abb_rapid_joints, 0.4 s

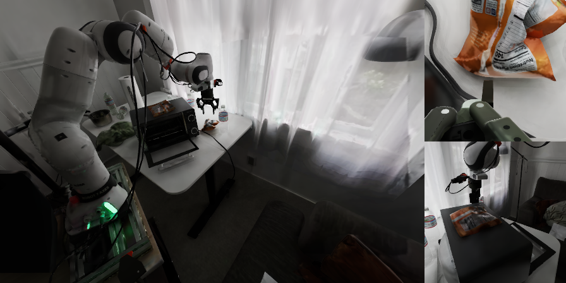R joints 17 35 1 -95 0 132 154, 657 216 146, 1 3 -100, 70 -72 -1, 62. Camera 154 -578 657, 42 66 -62, 81 -58 -7
MoveAbsJ [16.8,34.8,1.1,-95.0,-0.4,132.1,154.5], vmax, fine, tool0;
g_MoveTo 62.0;

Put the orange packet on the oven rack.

MoveAbsJ [19.2,36.8,-1.0,-92.8,2.9,131.9,151.4], vmax, fine, tool0;
g_MoveTo 61.7;
